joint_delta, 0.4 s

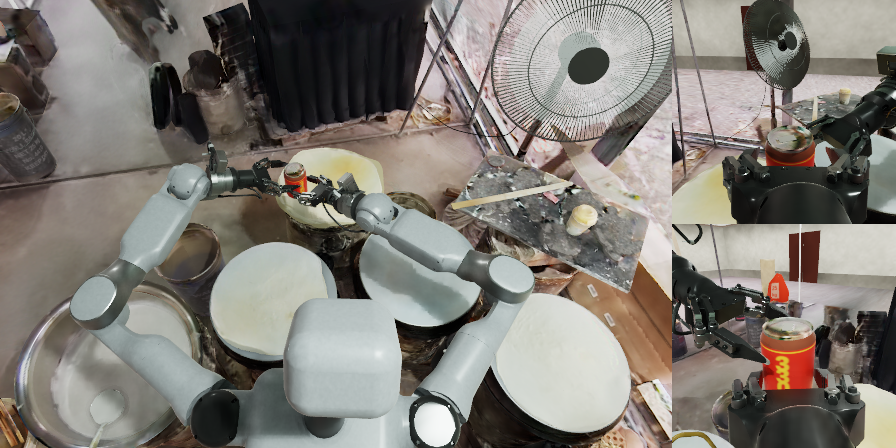R joints -145 -55 117 90 94 -20 2, 652 121 1050, 55 76 -34, 81 -59 -1, 63. L joints 138 35 -113 -75 -82 18 48, 649 126 1095, 40 -85 -34, -90 -43 0, 87. Camera -127 -36 2014, 55 3 -83, 4 -100 -1

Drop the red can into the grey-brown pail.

R504494501503505496508459 L500500500500500500500501
